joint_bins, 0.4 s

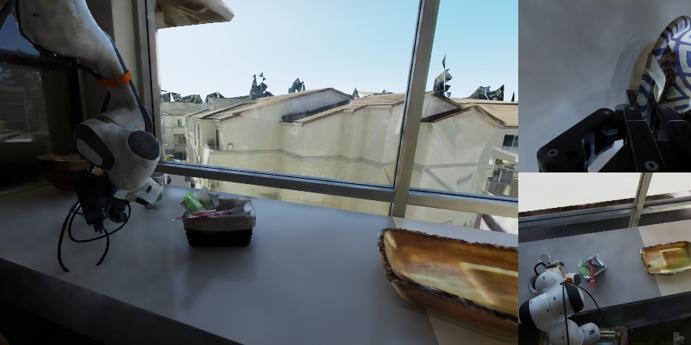R joints 30 7 -8 -151 100 140 -61, 379 272 37, 12 74 -67, 12 65 75, 11. Camera -4 -470 333, 84 50 -22, 51 -86 2

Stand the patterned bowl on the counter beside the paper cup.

128 131 128 129 131 128 125 34
